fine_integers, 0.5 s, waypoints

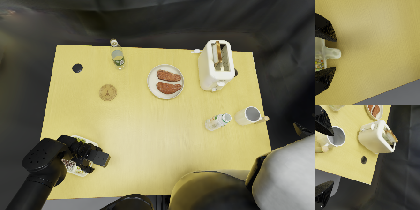R 275 -446 245, 76 29 -58, 37 -93 2, 92. L 107 433 29, -28 -13 -95, -91 36 22, 56. Camera 150 201 866, 28 -7 -96, -2 -100 7
27536,-44572,24455,-26088,-5211,-13513,9240,10685,43259,2865,16224,-23200,-826,5572

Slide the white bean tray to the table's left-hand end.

27536,-44572,24455,-26088,-5211,-13513,9240,10619,43226,2595,16187,-23146,-852,0
